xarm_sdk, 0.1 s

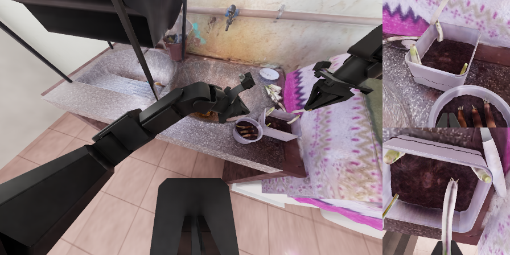R 444 -353 137, -17 15 -97, -18 -98 -12, 6. L 441 -158 115, -2 -93 -38, -100 2 0, 1. Base. Camera 217 26 398, 50 0 -87, 0 -100 0
right.set_servo_cartesian([443.8, -353.2, 136.8, -173.1, 11.3, -9.2])
right.set_gripper_position(49)
left.set_servo_cartesian([441.1, -157.6, 114.7, -179.6, -68.0, -91.5])
left.set_gripper_position(11)
base.move(0.0, 0.0, 0.0)

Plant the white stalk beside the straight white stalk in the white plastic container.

right.set_servo_cartesian([424.5, -352.4, 133.0, -171.9, 17.0, -10.0])
right.set_gripper_position(21)
left.set_servo_cartesian([440.9, -157.6, 114.9, -179.5, -67.9, -91.6])
left.set_gripper_position(25)
